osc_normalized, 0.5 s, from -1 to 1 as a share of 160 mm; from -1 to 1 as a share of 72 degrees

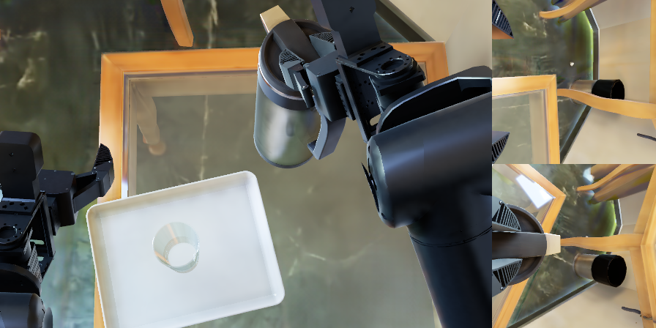R 505 -87 351, 62 29 -73, 42 -91 0, 31. L 467 230 195, 80 -12 -59, -14 -99 1, 94. Camera 145 8 1096, 29 -2 -96, -7 -100 0

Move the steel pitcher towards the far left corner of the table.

[0.065, 0.049, 0.034, -0.012, 0.001, 0.026, 1.00, 0.000, 0.000, 0.000, 0.000, 0.000, 0.000, -1.00]
